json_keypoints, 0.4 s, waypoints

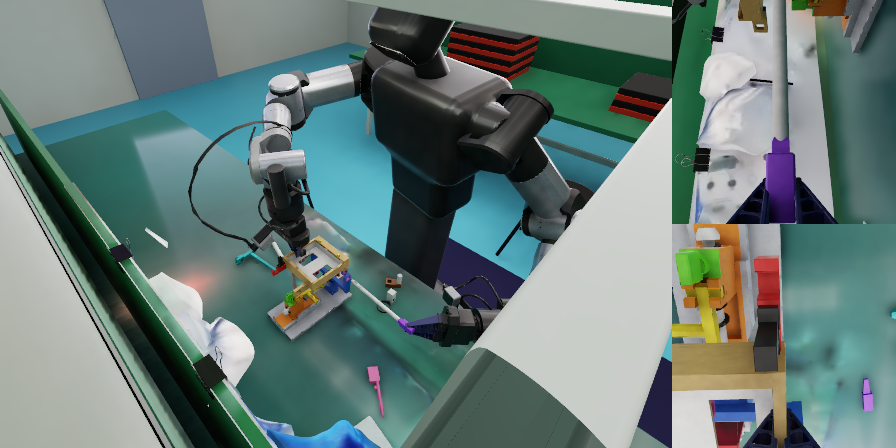R 383 -32 164, -1 3 -100, 19 -98 -3, 6. L 245 289 125, 82 -57 0, 0 0 -100, 16. Camera 644 618 871, -39 -65 -65, -86 51 0
{"right": {"points": [384.4, -35.2, 284.3, 381.0, -19.1, 164.7, 385.9, -44.2, 163.9]}, "left": {"points": [145.9, 356.6, 125.6, 244.8, 288.6, 107.4, 245.0, 288.7, 143.2]}}

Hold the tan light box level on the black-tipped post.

{"right": {"points": [383.6, -32.6, 277.2, 381.1, -21.2, 157.4, 385.0, -40.8, 157.1]}, "left": {"points": [145.8, 356.5, 125.3, 244.8, 288.5, 115.2, 244.8, 288.6, 135.2]}}
